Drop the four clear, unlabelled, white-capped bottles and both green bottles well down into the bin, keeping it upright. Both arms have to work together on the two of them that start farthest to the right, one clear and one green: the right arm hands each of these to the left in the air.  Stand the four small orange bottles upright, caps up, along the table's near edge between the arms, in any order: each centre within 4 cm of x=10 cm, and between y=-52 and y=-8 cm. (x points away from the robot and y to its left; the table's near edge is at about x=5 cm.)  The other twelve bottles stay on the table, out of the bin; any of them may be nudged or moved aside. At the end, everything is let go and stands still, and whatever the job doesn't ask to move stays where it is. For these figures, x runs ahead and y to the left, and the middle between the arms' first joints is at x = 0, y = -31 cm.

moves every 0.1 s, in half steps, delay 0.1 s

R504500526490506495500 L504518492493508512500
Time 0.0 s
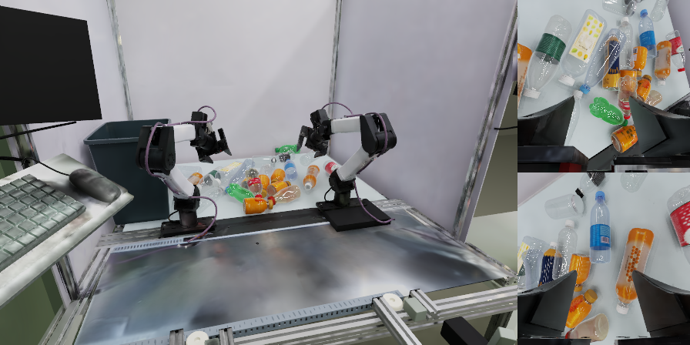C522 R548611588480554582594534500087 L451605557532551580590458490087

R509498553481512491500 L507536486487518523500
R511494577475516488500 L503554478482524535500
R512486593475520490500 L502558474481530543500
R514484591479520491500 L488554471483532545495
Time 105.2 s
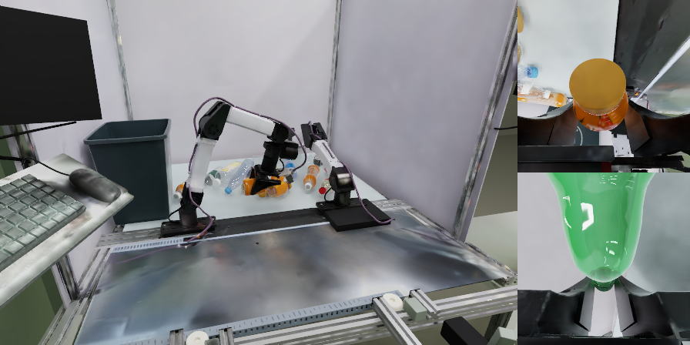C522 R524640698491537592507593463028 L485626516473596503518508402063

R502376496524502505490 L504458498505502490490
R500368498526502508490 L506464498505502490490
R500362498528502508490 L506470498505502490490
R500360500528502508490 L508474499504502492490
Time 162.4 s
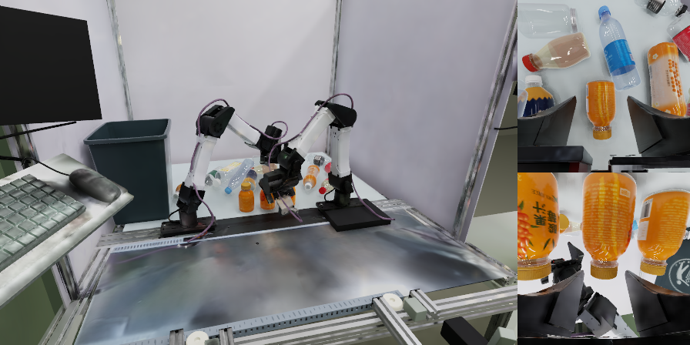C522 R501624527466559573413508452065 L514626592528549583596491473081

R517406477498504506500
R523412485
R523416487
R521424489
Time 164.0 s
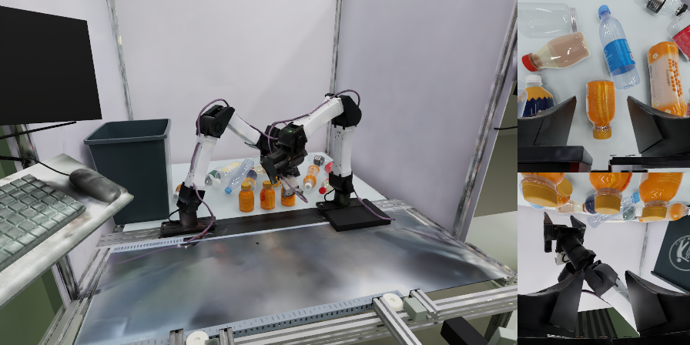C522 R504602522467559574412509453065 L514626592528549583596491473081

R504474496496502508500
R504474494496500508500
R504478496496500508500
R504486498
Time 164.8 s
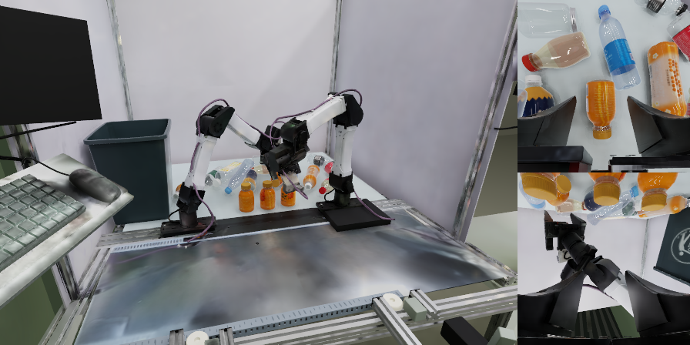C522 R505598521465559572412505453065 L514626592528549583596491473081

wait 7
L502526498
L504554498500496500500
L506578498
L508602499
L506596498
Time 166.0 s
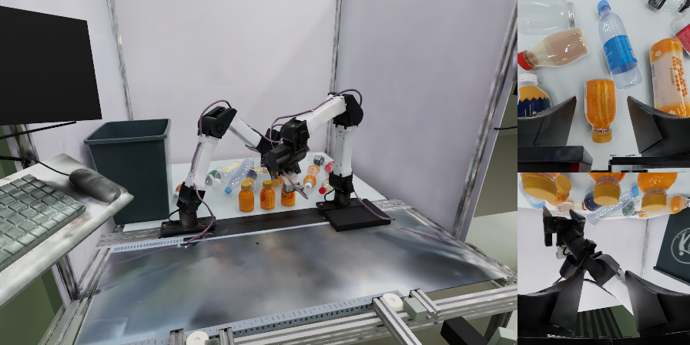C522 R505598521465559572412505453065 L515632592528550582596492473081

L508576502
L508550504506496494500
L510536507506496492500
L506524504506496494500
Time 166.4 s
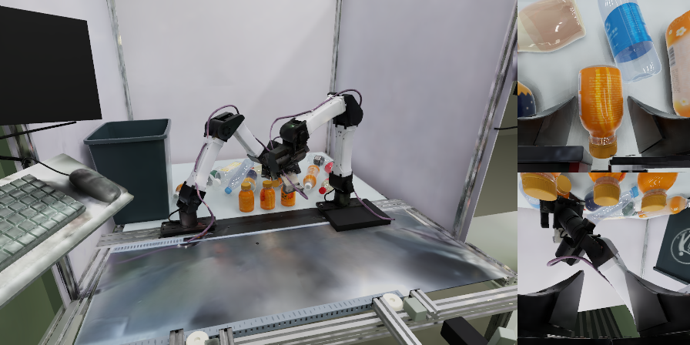C522 R505598521465559573412505453065 L516644591527552581596493472081

L502516502504496496500
L500510500504496496500
L498510500504496498500
L498512498
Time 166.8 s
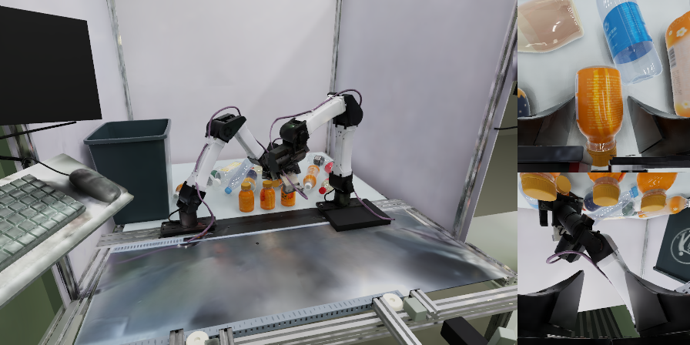C522 R505598521465559572412505453065 L516646592528550582596492472081

L498512498
L496512496
L496510498
L496504500500496500460
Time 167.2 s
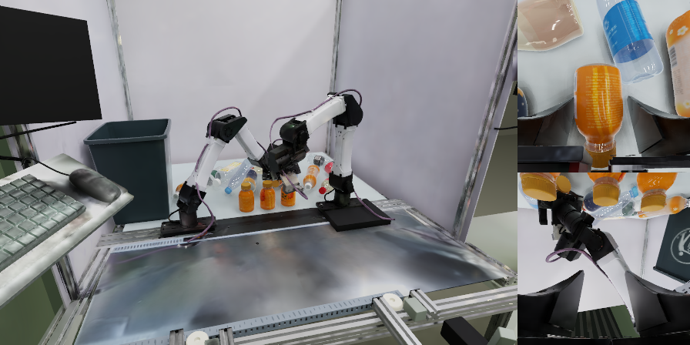C522 R505598521465559572412505453065 L516647591528549583596492473081

L498500502500498498460
L500498502500498498460
L502498502500500500460
L502498500500500500460
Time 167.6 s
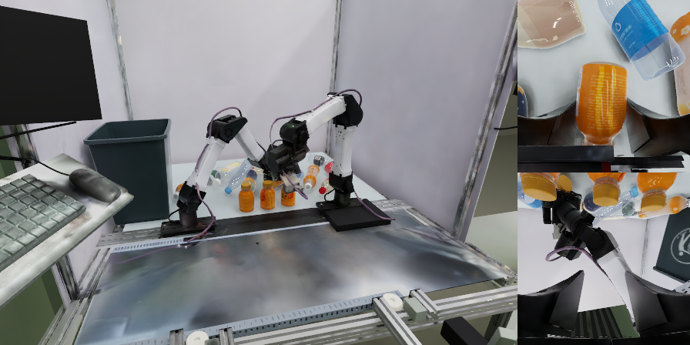C522 R505598521465559572412505453065 L516647591527549583596492474063

L500498502500500500460
L500484502
L500468502
L500434502
L500400502
L498366502
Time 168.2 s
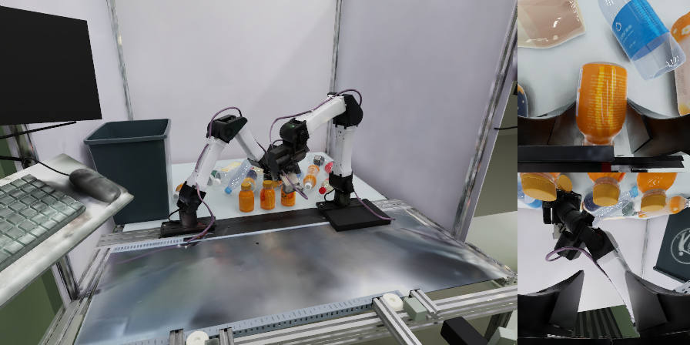C522 R505598521465559572412505453065 L516647591526550582596492474063

L500332504
L502352506506500492490
L496370502504500494490
L488396495
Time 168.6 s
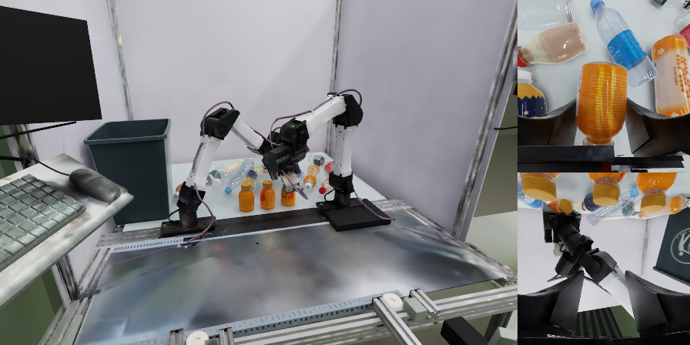C522 R505598521465559572412505453065 L517631592527549583596491474063

L486426493
L490434495
L496438500
L498440502504502494490
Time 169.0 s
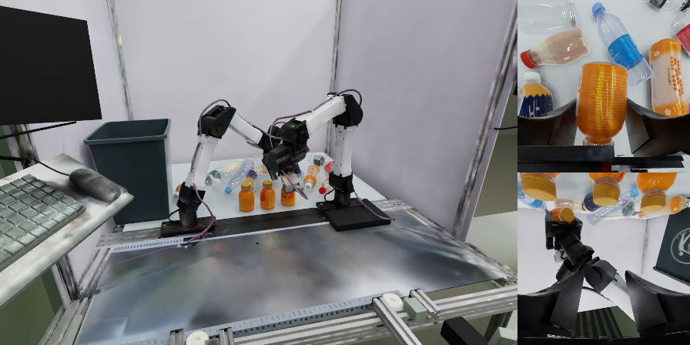C522 R505598521465559572412505453065 L515627591525552582596493475063

L500438504506502494490
L502440504506502492490
L506454502506502494490
L504482502
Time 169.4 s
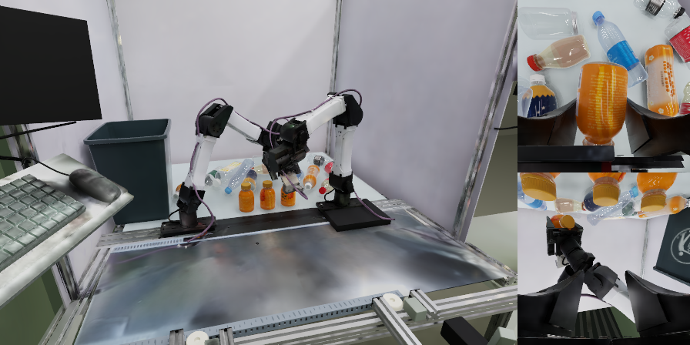C522 R505598521465559572412505453065 L515620591526549583596492474063

L502508500
L498522498496502504490
L500520498
L500520498
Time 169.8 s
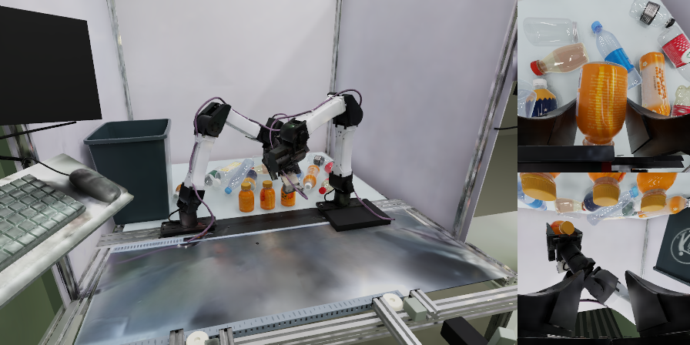C522 R505598521465559572412505453065 L516617591527548584596490474063

L500518500
L498518500
L498518500
L498518500
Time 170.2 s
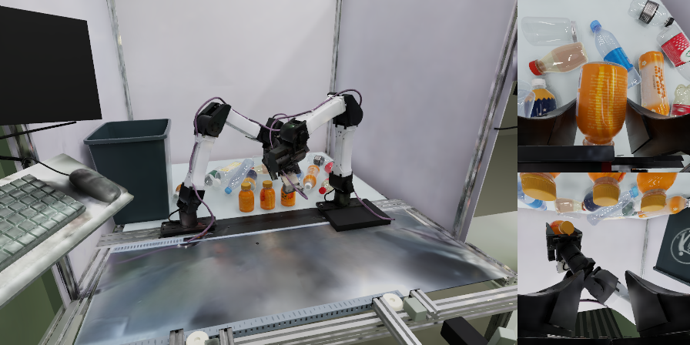C522 R505598521465559572412505453065 L516617591528548583596490473063

L498516500
L498516500
L498514500
L498510500
L498504500
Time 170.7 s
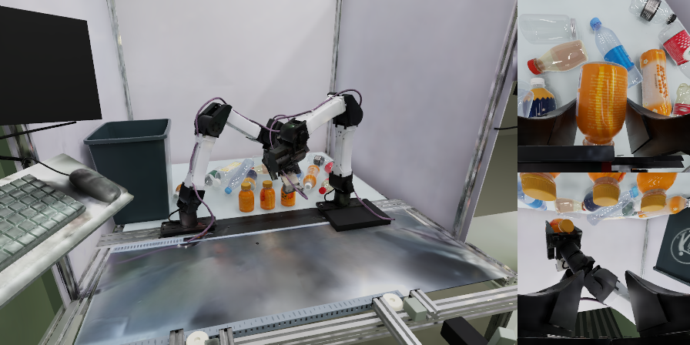C522 R505598521465559572412505453065 L516619591528549583596491473063

hold
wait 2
L477494483486498497490
L456486465474498492490
L435478446463496488490
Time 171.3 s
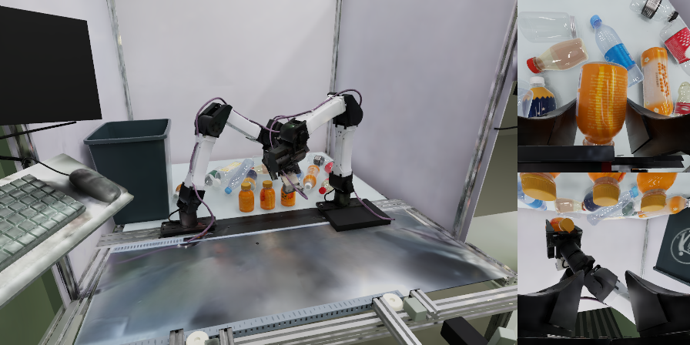C522 R505598521465559572412505453065 L515621590527551581596491473063

L424458433457492481490
L426440427457490477490
L433444422457488475490
L431462414453486477490
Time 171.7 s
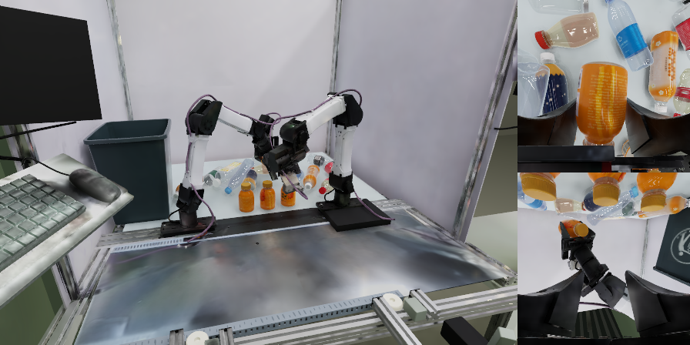C522 R505598521465559572412505453065 L505618584528564572596482479063

L430478407451484481490
L428484405449482483490
L428482405451482483490
L430482403451478481490
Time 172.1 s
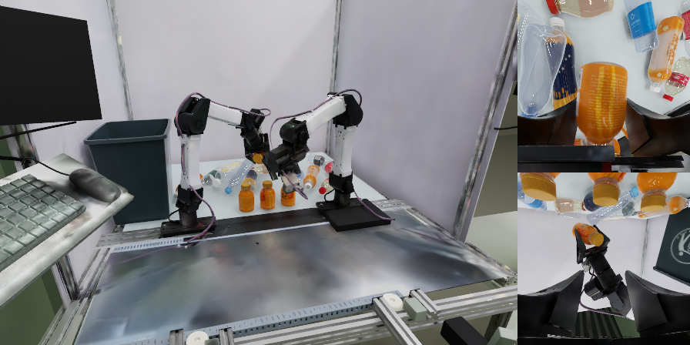C522 R505598521465559572412505453065 L494615574528576559595472491063

L428484403451476481490
L430486401449474483490
L432488402447472483490
L434494400447470483490
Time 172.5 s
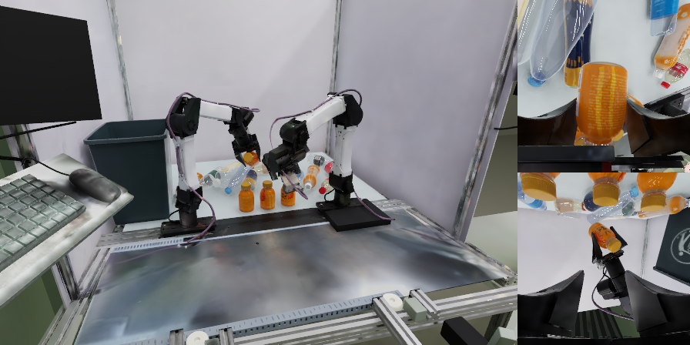C522 R505598521465559572412505453065 L483614563527585545593465508063

L434498398445468485490
L438500396445468485490
L444498400445466487490
L450500403445466487490
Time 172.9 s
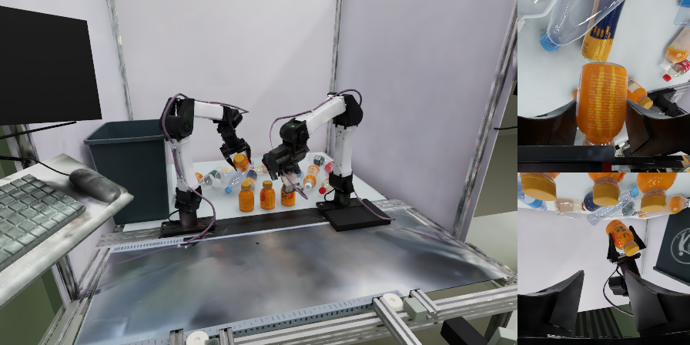C522 R505598521465559572412505453065 L473615553527592529589464530063

L454502403445466489490
L460504405445466489490
L464504406445464489490
L470504408443464486490
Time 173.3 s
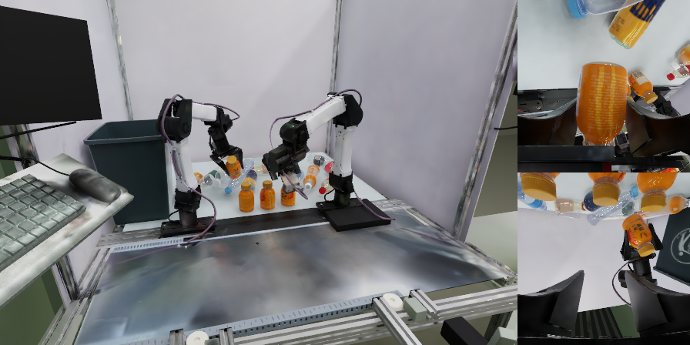C522 R505598521465559572412505453065 L466617543527595512581470551063

L474504410443464486490
L479502413443464486490
L485500415443466486490
L491500417443464486490
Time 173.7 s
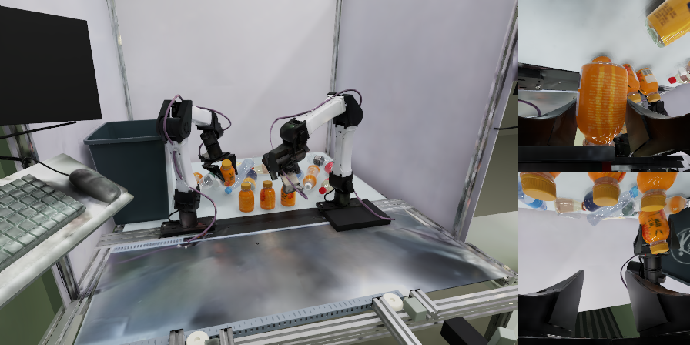C522 R505598521465559572412505453065 L461621534531595495570481569063

L495502422443464486490
L499524426443464486490
L502544432443466486490
L505544444451472489490
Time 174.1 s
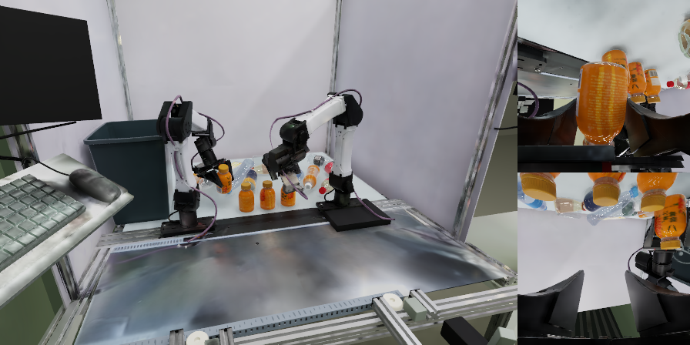C522 R505598521465559572412505453065 L458625526538590480558494582063

L508554466467480490490
L511558485482486493490
L511558491488488493490
L510552493490490495490
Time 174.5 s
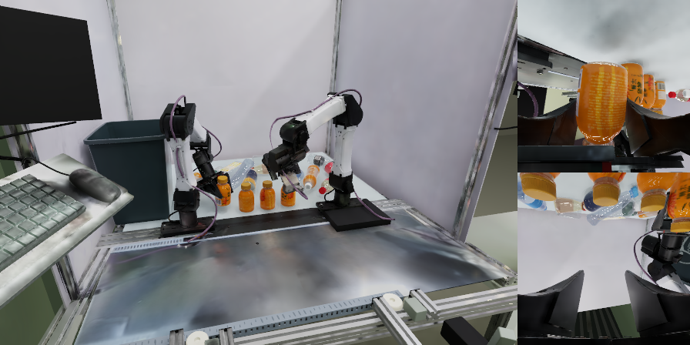C522 R505598521465559572412505453065 L458636520542586470552505586063

L508542499492492496490
L508522499492492496490
L508506497492492496490
L506496492492492498490
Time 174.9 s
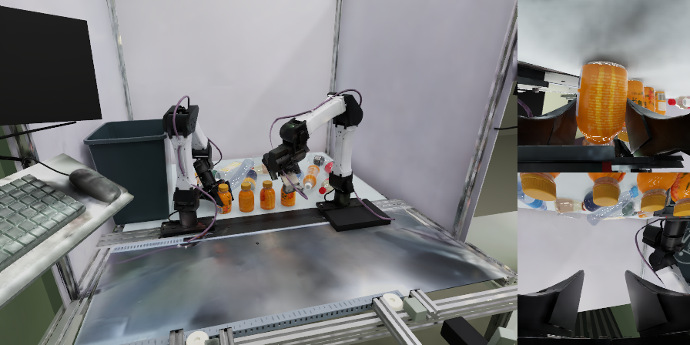C522 R505598521465559572412505453065 L458643520543585470551505586063

L504496492492494499490
L502496492492494499490
L502496492492494499490
L502496492492494499490
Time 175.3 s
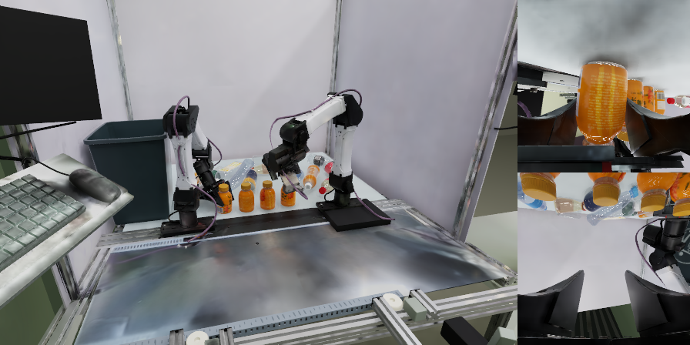C522 R505598521465559572412505453065 L459643521544585470550505586063

L502496492494496500490
L501496492494498500524
L501496492496498500524
L500496494496500500523
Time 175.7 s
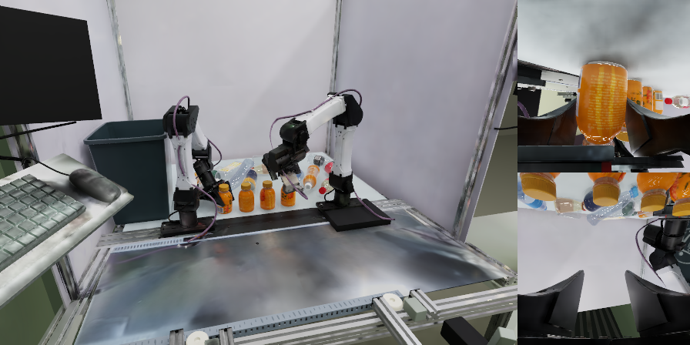C522 R505598521465559572412505453065 L459643520544584470548506587073

L500496494
L500496496
L500496496
L500496496
L494474502
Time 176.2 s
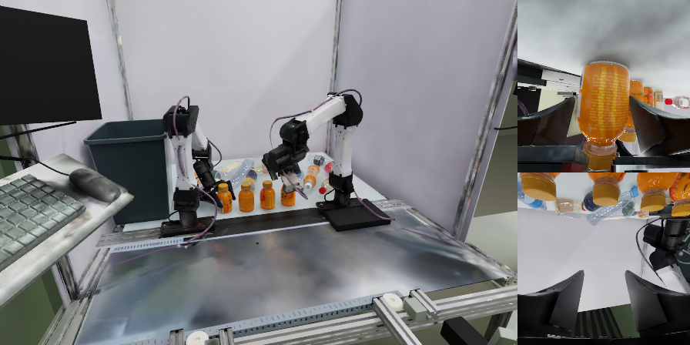C522 R505598521465559572412505453065 L459643520544584469548507588086

L487452509
L481416521
L478388529506504498500
L477368521506506500500
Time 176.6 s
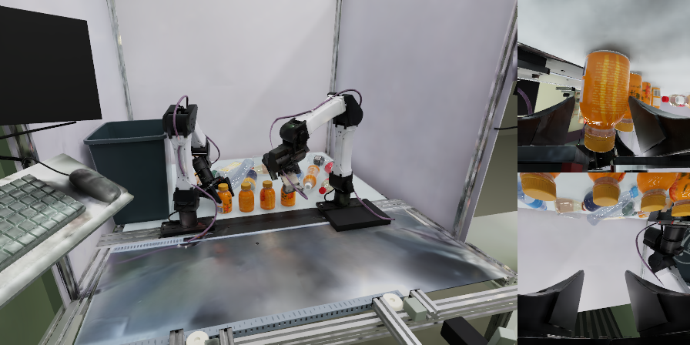C522 R505598521465559572412505453065 L458637522545583468545510589086

L476362502504508500500
L477376487498508502500
L477390477496508504500
L484428473496508504500
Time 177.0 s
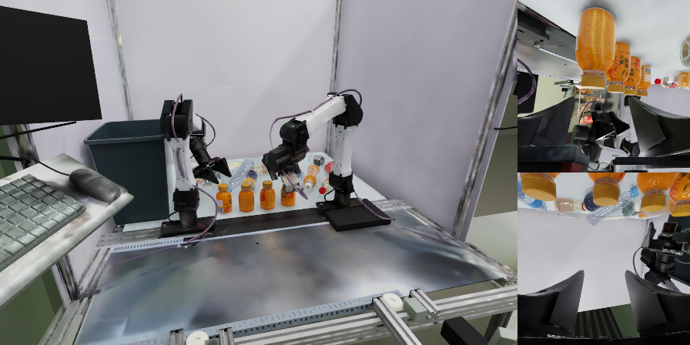C522 R505598521465559572412505453065 L455618527547583471545506589086

L487458477498508504500
L491480481502508504500
L491490491504508504500
L490492497508506504500
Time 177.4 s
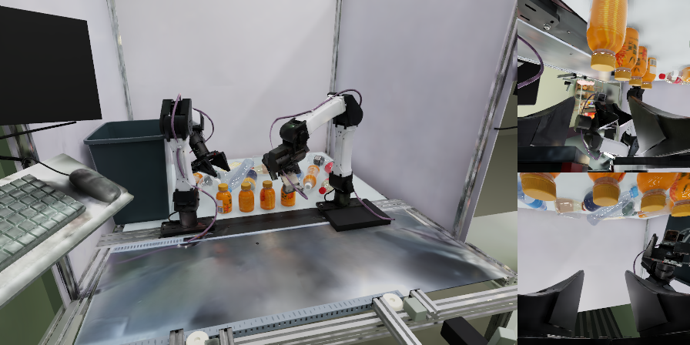C522 R505598521465559572412505453065 L455612524547582467546510588086

L492494499510506505500
L492494501510506503500
L494496502508504502500
L496498502
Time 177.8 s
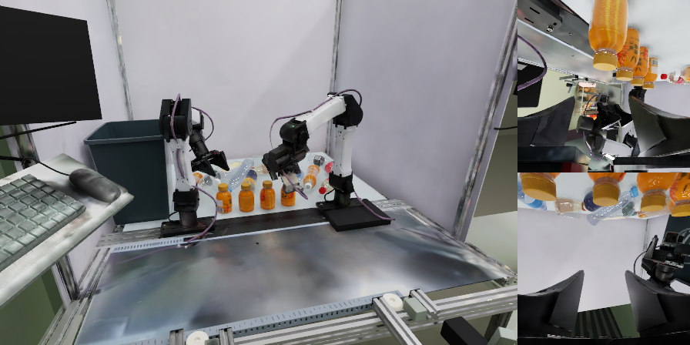C522 R505598521465559572412505453065 L454611523545583468547508588086

hold
hold
hold
hold
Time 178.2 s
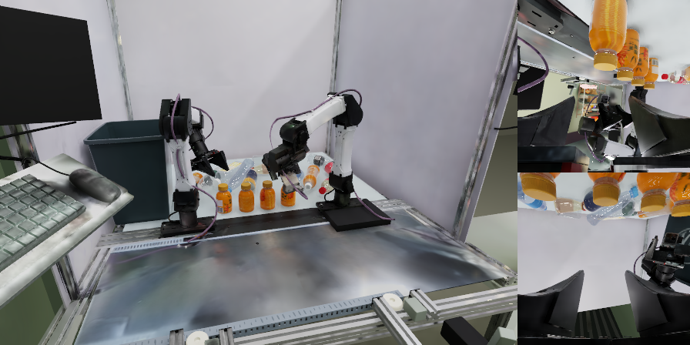C522 R505598521465559572412505453065 L453611523544584468548508587086

hold
hold
hold
hold
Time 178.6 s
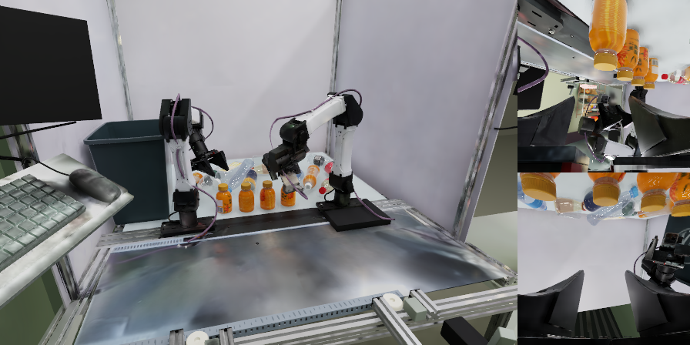C522 R505598521465559572412505453065 L453611523544584468548508587086

hold
hold
hold
hold
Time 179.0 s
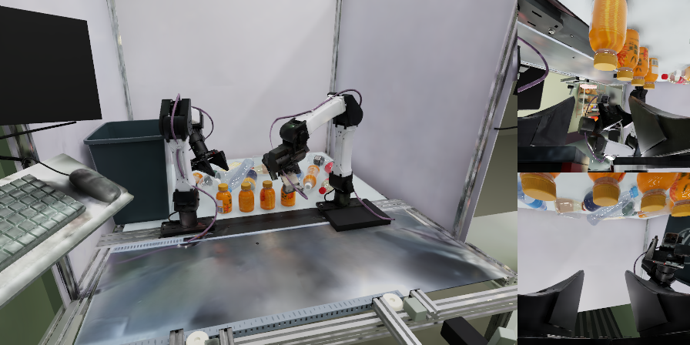C522 R505598521465559572412505453065 L453611523544584468548508587086

hold
hold
hold
hold
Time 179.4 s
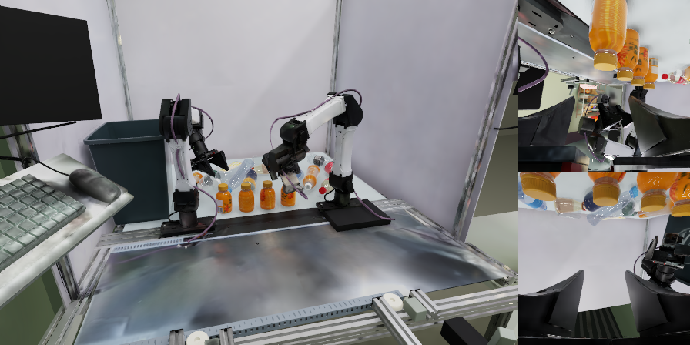C522 R505598521465559572412505453065 L453611523544584468548508587086

done
